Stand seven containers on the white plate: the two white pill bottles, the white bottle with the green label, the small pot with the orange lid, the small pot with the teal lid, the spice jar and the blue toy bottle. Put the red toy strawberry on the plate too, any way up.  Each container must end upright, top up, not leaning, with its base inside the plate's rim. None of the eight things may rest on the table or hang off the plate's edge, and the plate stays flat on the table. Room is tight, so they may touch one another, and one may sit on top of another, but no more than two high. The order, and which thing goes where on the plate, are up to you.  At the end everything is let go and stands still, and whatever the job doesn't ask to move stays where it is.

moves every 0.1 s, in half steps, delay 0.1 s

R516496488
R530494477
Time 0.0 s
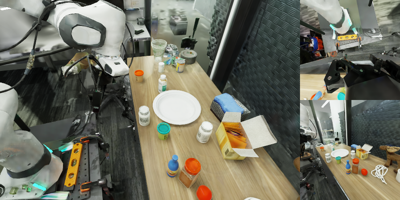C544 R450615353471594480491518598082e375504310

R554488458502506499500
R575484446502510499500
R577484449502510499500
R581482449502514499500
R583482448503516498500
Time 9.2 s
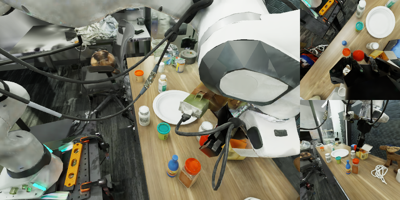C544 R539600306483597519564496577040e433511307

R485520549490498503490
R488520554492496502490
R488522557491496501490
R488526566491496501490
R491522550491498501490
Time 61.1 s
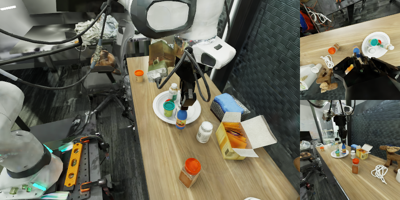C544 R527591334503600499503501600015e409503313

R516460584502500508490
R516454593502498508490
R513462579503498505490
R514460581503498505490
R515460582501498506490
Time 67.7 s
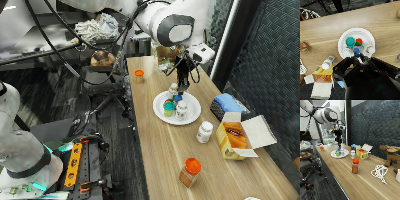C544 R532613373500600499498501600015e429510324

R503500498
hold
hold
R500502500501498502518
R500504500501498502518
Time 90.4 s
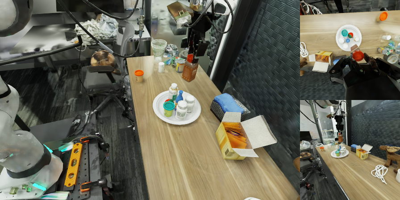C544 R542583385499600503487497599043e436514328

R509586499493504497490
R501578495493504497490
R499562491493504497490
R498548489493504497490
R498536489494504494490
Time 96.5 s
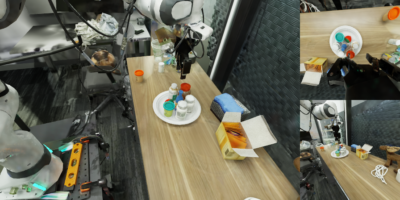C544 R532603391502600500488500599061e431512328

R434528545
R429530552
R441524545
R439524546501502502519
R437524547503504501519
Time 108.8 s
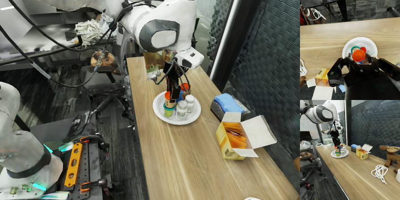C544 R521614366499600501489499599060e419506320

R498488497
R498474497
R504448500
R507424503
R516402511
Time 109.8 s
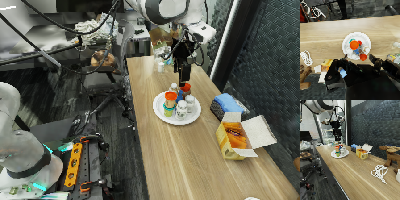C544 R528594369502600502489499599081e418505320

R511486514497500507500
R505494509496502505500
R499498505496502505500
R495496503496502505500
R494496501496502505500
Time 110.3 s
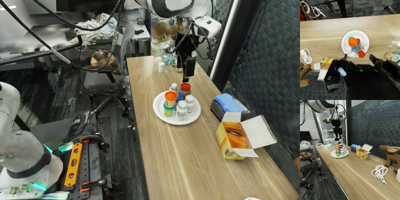C544 R531592371502600502489498599082e421506321

R494494501496502505500
R497494502
hold
hold
hold
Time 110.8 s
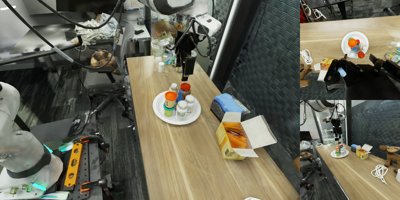C544 R530591372499600501489499599082e422507321

R502502496
hold
hold
hold
hold
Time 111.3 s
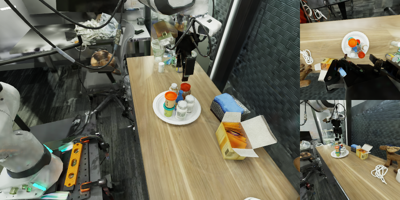C544 R530592372499600500489500599082e422507322

hold
hold
hold
hold
hold
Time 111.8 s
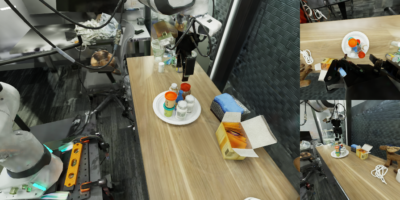C544 R530592372499600500489500599082e422507322

hold
hold
hold
hold
hold
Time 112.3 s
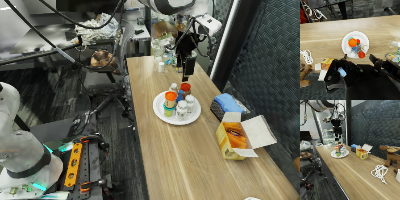C544 R530592372499600500489500599082e422507322

done
